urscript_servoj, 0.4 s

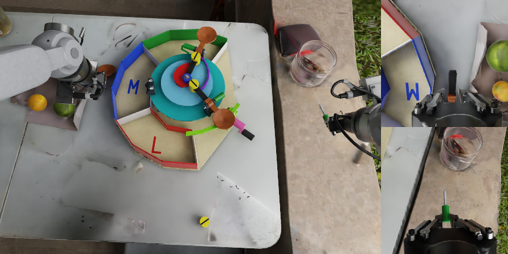R joints -75 -48 19 115 125 -27 1, 454 -373 127, 40 3 -92, 24 -97 8, 14. L joints 112 60 -52 -91 21 -31 20, 572 260 52, 27 0 -96, 3 100 0, 26. Camera 122 -27 896, 37 1 -93, 4 -100 0
servoj([-1.3167, -0.8417, 0.3250, 2.0119, 2.1866, -0.4642, 0.0190]) # right
rq_move(216) # right
servoj([1.9635, 1.0490, -0.9155, -1.5879, 0.3730, -0.5459, 0.3556]) # left
rq_move(180) # left

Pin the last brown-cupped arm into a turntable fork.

rq_move(255) # right
servoj([1.9735, 1.0615, -0.9010, -1.5807, 0.3732, -0.5347, 0.3379]) # left
rq_move(178) # left
